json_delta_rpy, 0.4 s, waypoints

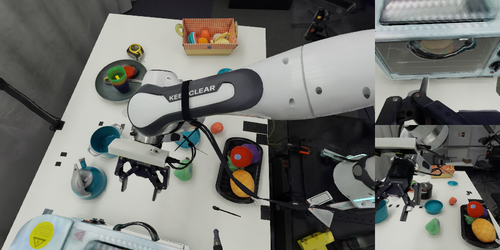R 711 188 214, 8 79 -61, 99 -11 -1, 88. Camera 563 245 832, 7 -43 -90, -99 -16 0

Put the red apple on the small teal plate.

{"arm": {"position": {"x": -71.8, "y": -67.9, "z": -27.9}, "rotation": {"roll": -16.9, "pitch": -8.4, "yaw": 16.8}, "grip": 1.00}}
